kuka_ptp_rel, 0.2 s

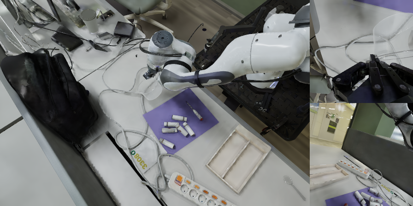R joints 35 51 -70 -121 48 135 25, 467 -354 165, -8 -26 -96, 99 5 -10, 4. Camera 835 95 983, -29 -35 -89, -75 66 -1

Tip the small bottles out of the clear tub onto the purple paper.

PTP_REL {A1 -1.35, A2 2.33, A3 1.97, A4 -0.38, A5 3.20, A6 6.37, A7 -1.06}
GRIP(0.2)
